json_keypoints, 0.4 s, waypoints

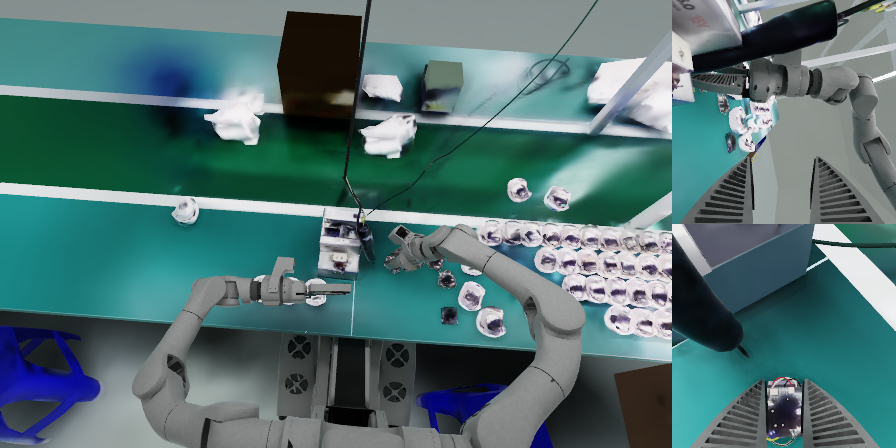R 563 -115 24, 21 31 -93, 83 -56 0, 35. L 395 35 178, 8 -100 0, -17 -1 98, 62. Camera 35 57 1306, 45 2 -89, 7 -100 2
{"right": {"points": [538.0, -152.4, 135.0, 540.6, -99.7, 23.7, 586.2, -130.5, 23.8]}, "left": {"points": [385.2, 154.9, 177.1, 388.1, 34.9, 218.0, 402.4, 35.7, 137.2]}}

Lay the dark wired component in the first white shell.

{"right": {"points": [538.6, -152.4, 177.3, 544.6, -101.6, 66.1, 584.1, -128.3, 66.3]}, "left": {"points": [385.4, 154.7, 177.1, 388.1, 34.7, 218.2, 402.6, 35.6, 136.9]}}
